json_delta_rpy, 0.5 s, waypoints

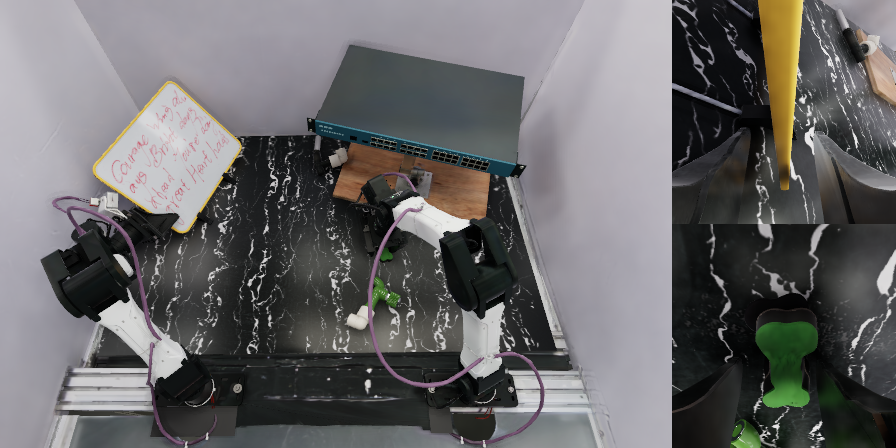R 354 -123 18, 24 4 -97, 20 -98 1, 55. L 417 448 70, 90 -43 -11, -25 -69 68, 45. Camera -119 4 953, 50 0 -86, 0 -100 1

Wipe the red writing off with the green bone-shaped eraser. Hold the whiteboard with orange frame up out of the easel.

{"right": {"position": {"x": -1.1, "y": -1.4, "z": -1.0}, "rotation": {"roll": -0.2, "pitch": 0.4, "yaw": 0.0}, "grip": 0.00}, "left": {"position": {"x": -0.6, "y": -1.6, "z": 1.3}, "rotation": {"roll": 0.0, "pitch": -0.3, "yaw": -0.7}, "grip": 0.00}}
